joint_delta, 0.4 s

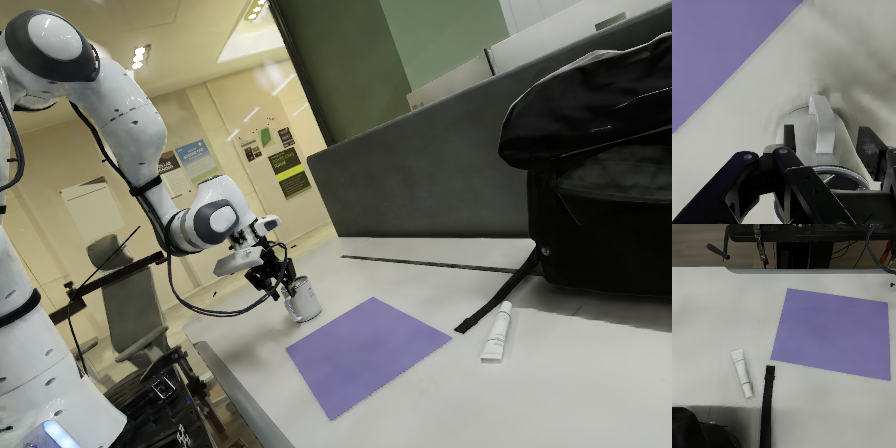R joints 18 27 6 -141 -3 178 -10, 459 217 103, 14 10 -99, -57 82 0, 50. Camera 179 -702 403, 47 86 -19, 77 -51 -39

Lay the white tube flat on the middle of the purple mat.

R384441545474504452442505
